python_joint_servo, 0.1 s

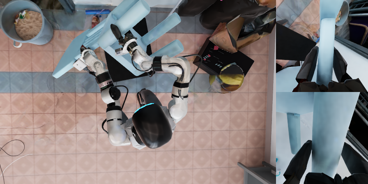R joints -115 -48 114 -7 -7 49 13, 439 -60 951, 94 18 -29, 10 68 73, 65. L joints -86 -5 49 63 -61 -25 56, 440 131 803, 48 12 -87, 78 40 48, 28. Camera 214 33 1801, -8 -6 -99, -41 -91 9
right.servo_j([-2.011, -0.838, 1.997, -0.129, -0.123, 0.854, 0.225])
right.gripper.move(0.065)
left.servo_j([-1.494, -0.081, 0.856, 1.095, -1.071, -0.437, 0.982])
left.gripper.move(0.028)

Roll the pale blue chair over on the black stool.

right.servo_j([-2.023, -0.845, 1.990, -0.119, -0.132, 0.859, 0.221])
right.gripper.move(0.024)
left.servo_j([-1.481, -0.083, 0.852, 1.113, -1.082, -0.421, 0.994])
left.gripper.move(0.000)
